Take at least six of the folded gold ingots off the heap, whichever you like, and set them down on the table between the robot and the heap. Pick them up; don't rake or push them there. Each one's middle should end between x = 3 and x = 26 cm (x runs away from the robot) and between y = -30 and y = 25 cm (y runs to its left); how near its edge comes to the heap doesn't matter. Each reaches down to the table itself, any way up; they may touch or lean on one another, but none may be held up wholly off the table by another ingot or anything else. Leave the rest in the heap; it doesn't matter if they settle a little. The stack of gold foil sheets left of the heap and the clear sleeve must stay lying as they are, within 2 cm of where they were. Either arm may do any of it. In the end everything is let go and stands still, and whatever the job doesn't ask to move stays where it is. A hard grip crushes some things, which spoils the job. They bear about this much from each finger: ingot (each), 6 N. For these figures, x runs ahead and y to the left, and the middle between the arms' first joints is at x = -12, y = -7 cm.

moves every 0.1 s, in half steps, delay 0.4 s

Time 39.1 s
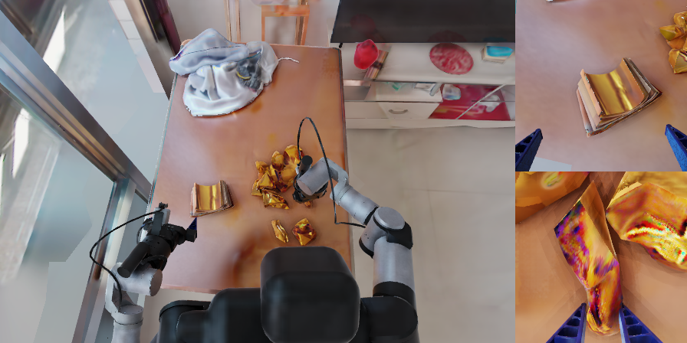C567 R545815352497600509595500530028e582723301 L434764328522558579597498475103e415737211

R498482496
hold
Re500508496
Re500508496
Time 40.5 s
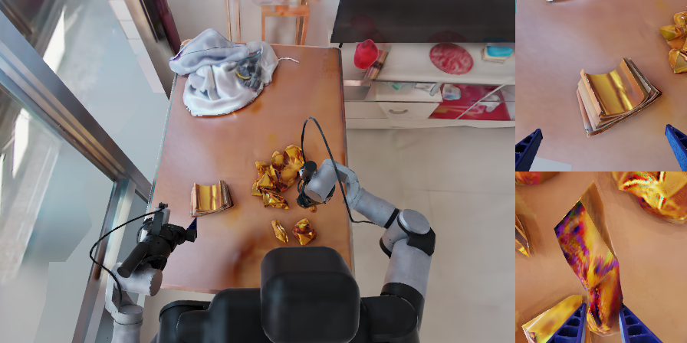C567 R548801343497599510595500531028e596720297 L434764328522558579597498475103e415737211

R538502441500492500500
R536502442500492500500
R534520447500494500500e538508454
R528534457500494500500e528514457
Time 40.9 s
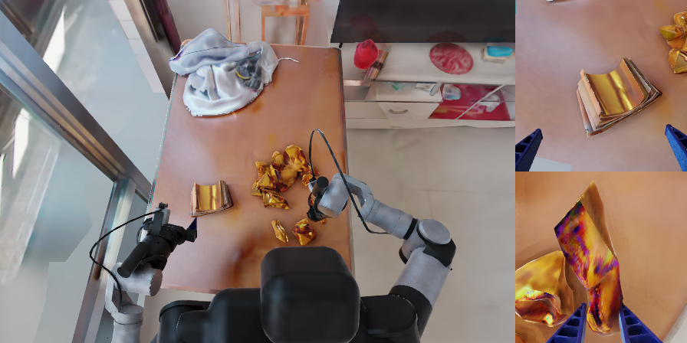C567 R556801331497599510593500536028e607719290 L434764328522558579597498475103e415737211

R523536462
R514518479
R508522489
R504526498
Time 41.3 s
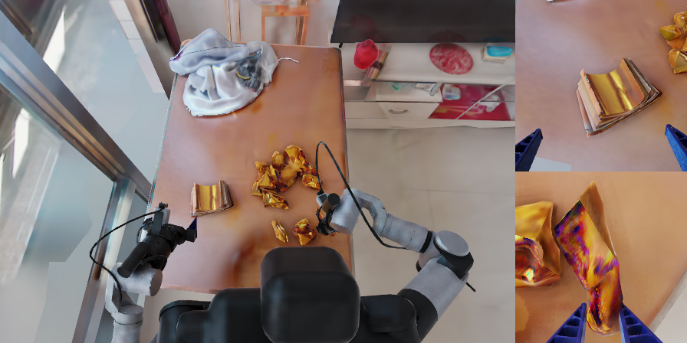C567 R563804320496599510591499541028e615719283 L434764328522558579597498475103e415737211

R503528496
R502522499
R502518499
R503516496
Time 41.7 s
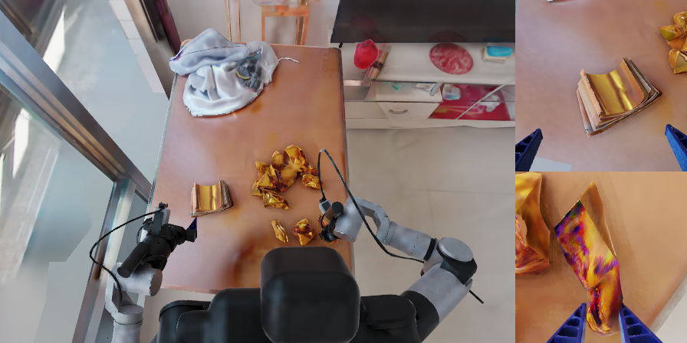C567 R565809317496599510591500542028e617720279 L434764328522558579597498475103e415737211

R502514499
R502514499
R502514499
R502514499
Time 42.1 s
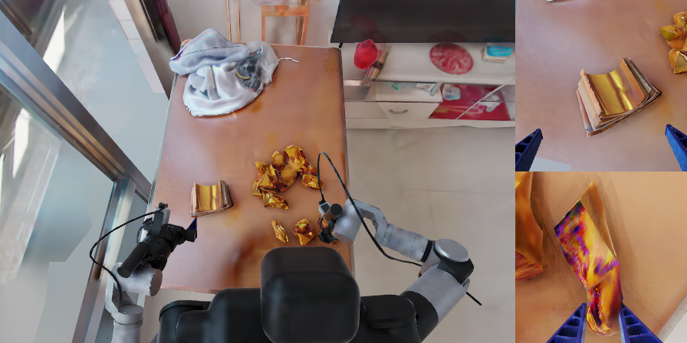C567 R565813316496599510591500542028e617722278 L434764328522558579597498475103e415737211

R502508499
hold
hold
hold
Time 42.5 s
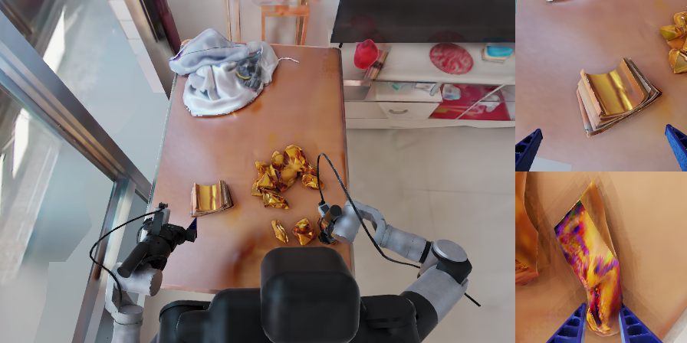C567 R565815316496599510591500542028e616723278 L434764328522558579597498475103e415737211

R502500499500498500513
R502500499500498500513
R502500499500500500508
hold
hold
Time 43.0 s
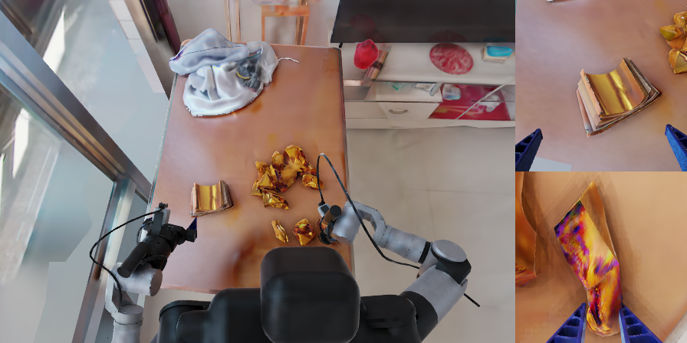C567 R565816316496599510591500542030e616724278 L434764328522558579597498475103e415737211

hold
R501476497
R503450496
R496420502
R490402503
R467432523504496503500
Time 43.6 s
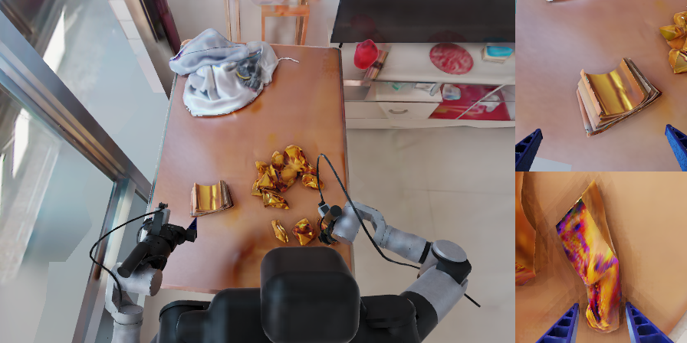C567 R566815316496599509591500542040e616723278 L434764328522558579597498475103e415737211

R446472540504494503500
R441490538
R444494539501496502540e449524537
R442496540501494502540e446522536
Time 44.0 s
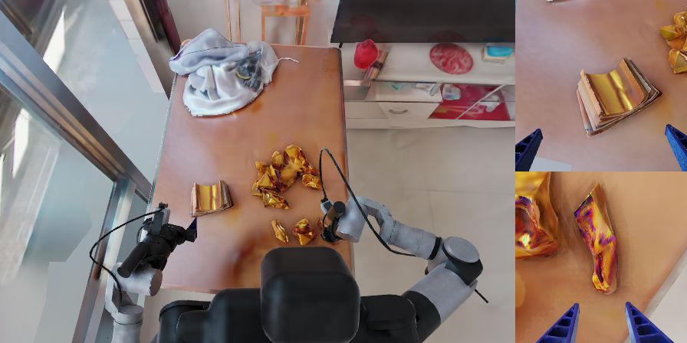C567 R564800316496599509591500542040e618717280 L434764328522558579597498475103e415737211

R441496543501496502535
R441496543501496502515
R443498542500496500505
R443496542500496500500
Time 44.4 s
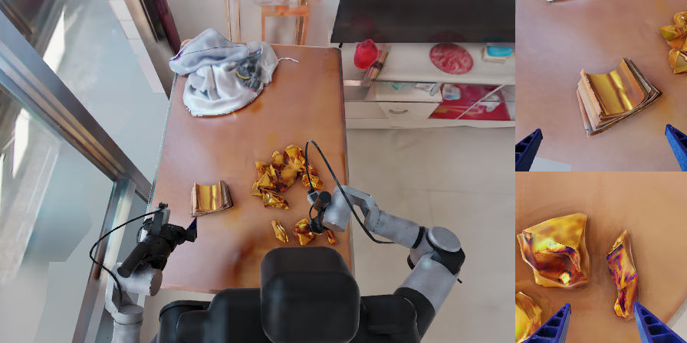C567 R553798323494599510589501546064e609720287 L434764328522558579597498475103e415737211

R443496542501494502500
R442498540
R442498540501496502500
R442496540
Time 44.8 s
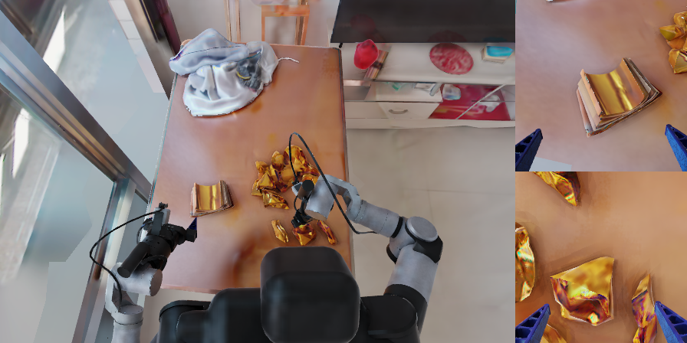C567 R540797332492599510587502548088e598722295 L434764328522558579597498475103e415737211

R444496539501496502500
R445498538
R468498525
R475490517
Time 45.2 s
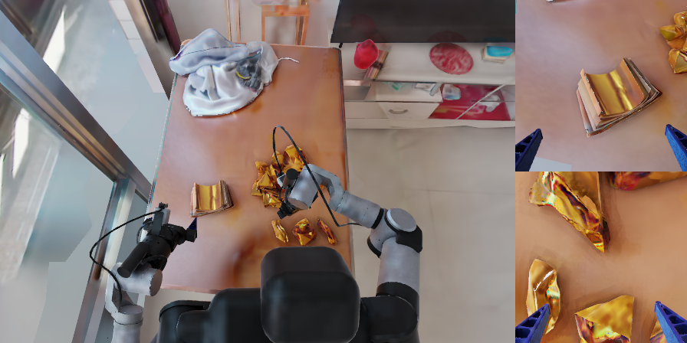C567 R528797340491599510586503552088e585722300 L434764328522558579597498475103e415737211

R477484516
R474482515500498500500
R480486514
R483488511
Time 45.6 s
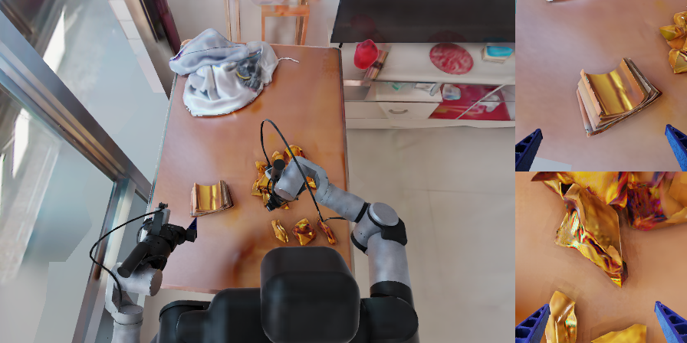C567 R519796346490599510585503553088e575720304 L434764328522558579597498475103e415737211

R488490508
R490492507
R489492505
R487492506
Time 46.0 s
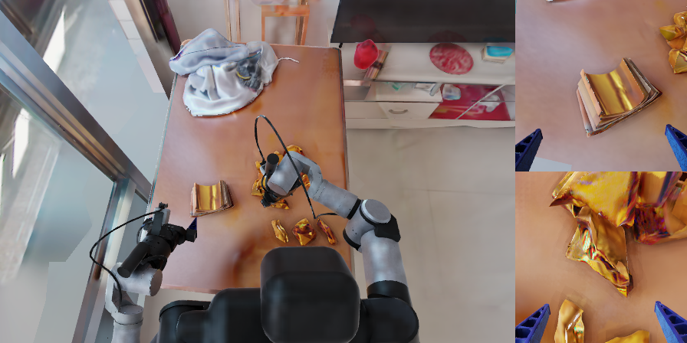C567 R515794349490599510584503554088e569718305 L434764328522558579597498475103e415737211

R489492505
R491494504
R495496503
R496498502
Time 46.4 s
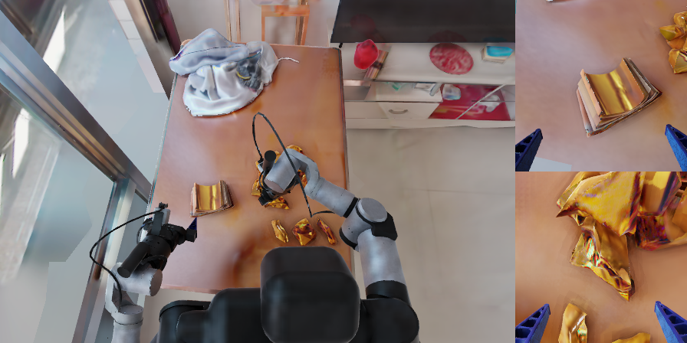C567 R513792350490599510584503553088e567716306 L434764328522558579597498475103e415737211

hold
hold
R497498499
R497498499
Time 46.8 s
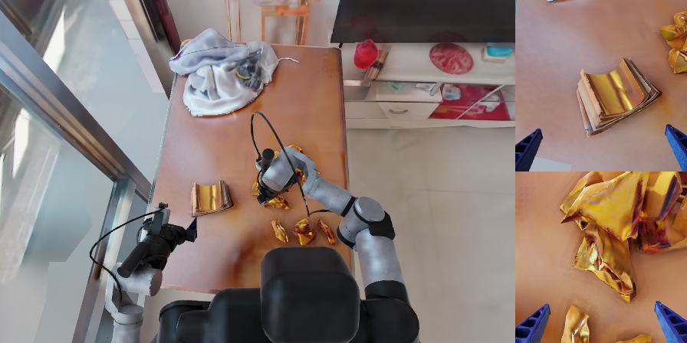C567 R512791351490599510585503553088e565716306 L434764328522558579597498475103e415737211

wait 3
R498514501
R499530503
R504554503500498500500
R504564503
R504556500
R503544501
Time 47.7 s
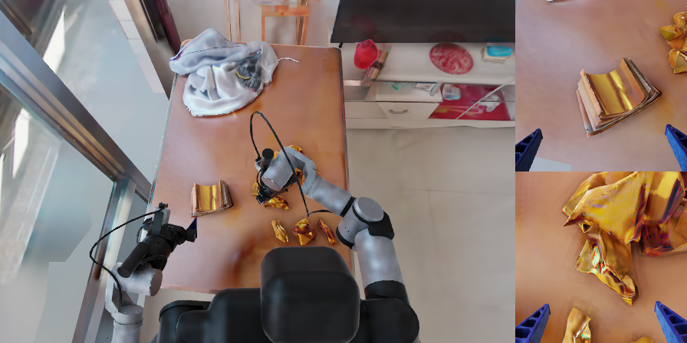C567 R511793351489599510584503554088e564716306 L434764328522558579597498475103e415737211

R502536504
R501532502
R503526501
R504522500
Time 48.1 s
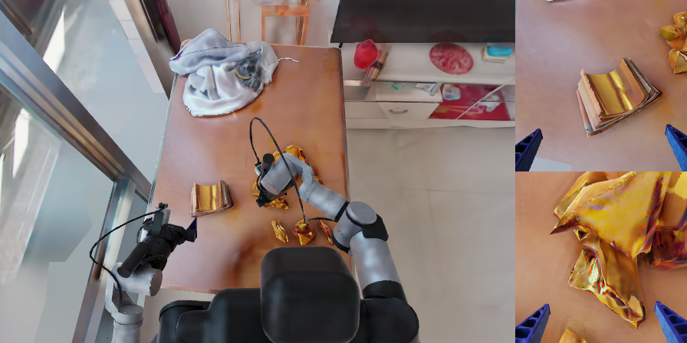C567 R511803352489599510584504555088e561720304 L434764328522558579597498475103e415737211

R503518501
R504512500
R503510501
R503512501e492492502
